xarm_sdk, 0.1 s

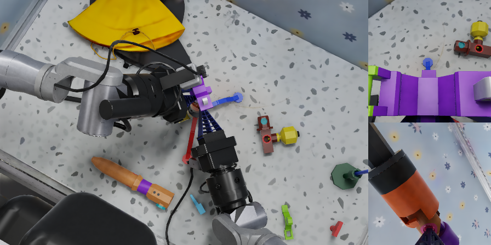R 424 -21 193, 67 74 2, -64 56 52, 0. L 432 5 273, 52 -47 -71, -68 -74 -1, 14. Camera 191 -101 1317, 16 9 -98, 48 -87 0
right.set_servo_cartesian([423.5, -21.0, 193.2, 87.8, 58.8, 136.2])
right.set_gripper_position(0)
left.set_servo_cartesian([432.4, 4.6, 272.8, -179.1, -44.7, -43.3])
left.set_gripper_position(114)

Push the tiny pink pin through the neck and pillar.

right.set_servo_cartesian([427.4, -17.2, 193.4, 89.2, 58.8, 137.4])
left.set_servo_cartesian([431.7, 4.9, 271.1, -179.4, -44.4, -43.1])
left.set_gripper_position(0)
